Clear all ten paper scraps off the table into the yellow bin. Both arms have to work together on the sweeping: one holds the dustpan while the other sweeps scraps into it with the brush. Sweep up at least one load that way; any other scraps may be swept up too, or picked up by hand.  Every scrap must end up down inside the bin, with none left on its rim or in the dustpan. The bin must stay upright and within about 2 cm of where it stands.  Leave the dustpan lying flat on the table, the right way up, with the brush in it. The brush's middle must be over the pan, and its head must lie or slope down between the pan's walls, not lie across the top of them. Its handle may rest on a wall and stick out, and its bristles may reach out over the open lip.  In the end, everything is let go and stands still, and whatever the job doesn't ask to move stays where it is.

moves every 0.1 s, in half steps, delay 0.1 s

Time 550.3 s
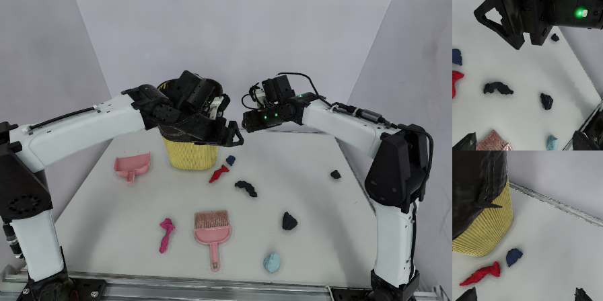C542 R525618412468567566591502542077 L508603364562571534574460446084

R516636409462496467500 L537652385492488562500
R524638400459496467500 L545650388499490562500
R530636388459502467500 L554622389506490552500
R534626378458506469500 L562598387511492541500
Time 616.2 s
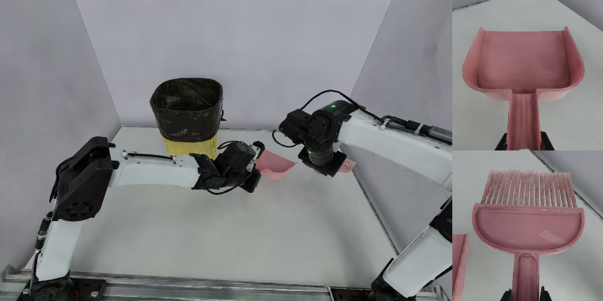C542 R576618365545579541569498428021 L529643369559561553571493430025

L507612483514510505490
L505586496511506498490
L502566504511504495490
L503540507510502492490
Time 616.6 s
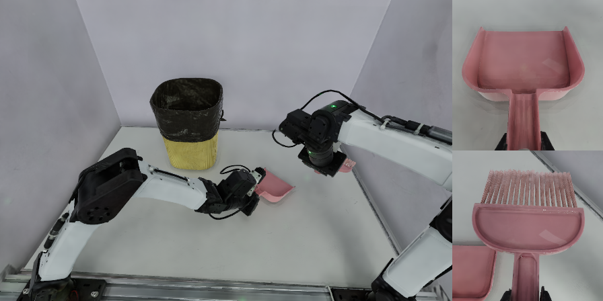C542 R576618365545579541569498428021 L530661366558562552568498427025

L501524506510502492490
L499510504507502493490
L498506503505502496490
L496504502
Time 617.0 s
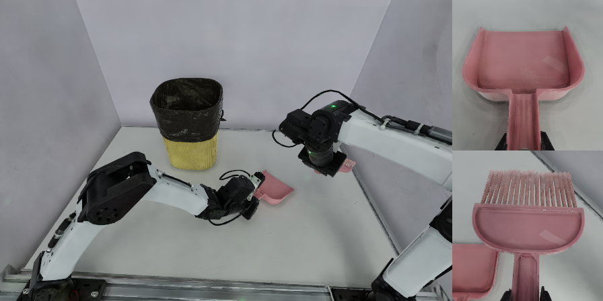C542 R576618365545579541569498428021 L531664367560559554568498427025

L494506501
L494506501
L494506501
L494506501
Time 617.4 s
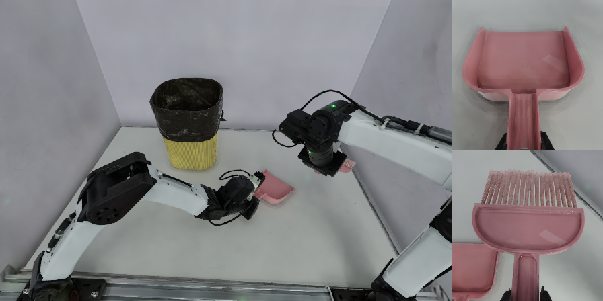C542 R576618365545579541569498428021 L531663367560559554568498427025

L494506501
L496504502
hold
hold
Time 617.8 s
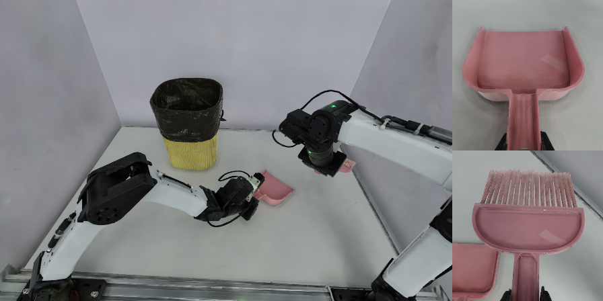C542 R576618365545579541569498428021 L530664367561558554567499426025

hold
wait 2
L498502499500500500536
L498500499500500500536
L498494496500500500533
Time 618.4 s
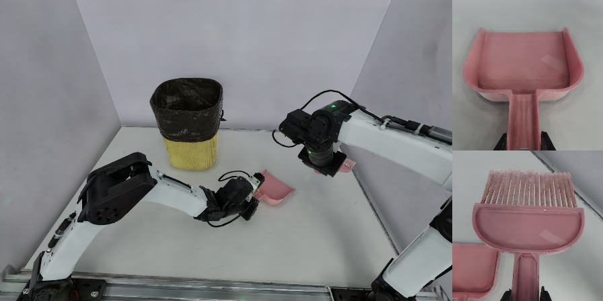C542 R576618365545579541569498428021 L530664367561558554567498426059

L495490494
L485472487
L476450481
R497500501 L457410478499500502500
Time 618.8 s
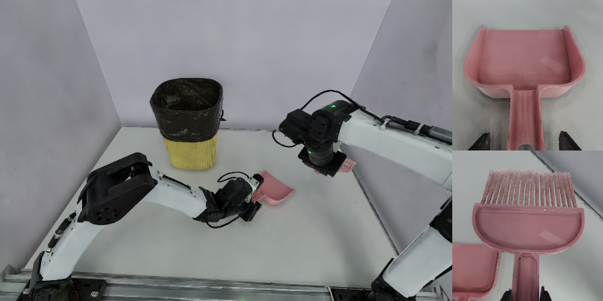C542 R576618365545579541569498428021 L528666366560560554567499426060

R496502502 L444370476500500500500
R479508510 L418350483499500504500
R463516519 L393356487496502509500
R427532533 L361386488492504519500
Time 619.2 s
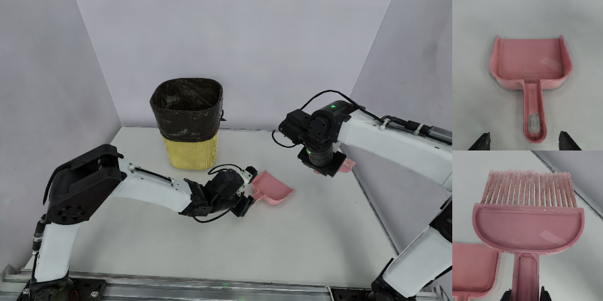C542 R575618364545580541570497429021 L520646362561558554567499426060

R398548547501504503490 L334416491485504526500
R373564552502506504490 L320440479483506529500
R365576546504508505490 L319452464480508530500
R367586535504508505490 L319466440478512529500
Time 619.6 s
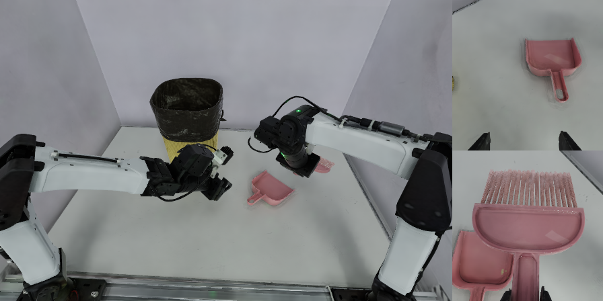C542 R557627371545580540571495430021 L495631363556564553568502426060

R373594527505508506490 L319476428475512529500
R398600518507510504490 L319492413474512528500
R421604514507510507490 L322504403472512527500
R451598512507510507490 L334520392470512523500
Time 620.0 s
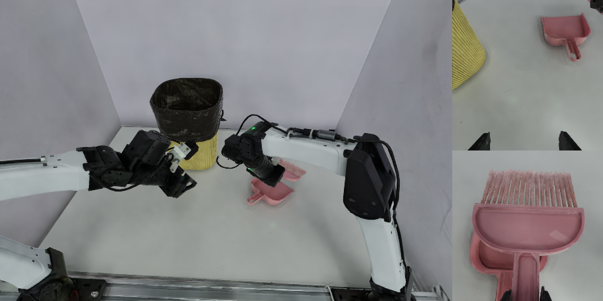C542 R541643372546579540571493430021 L470624355551571548566503425060

R468590515509508508490 L346530388468512522500
R483582510505506506490 L378536398470512519500
R491578506504506505490 L405538409473510518500
R491566506502504504490 L441536433477508513500
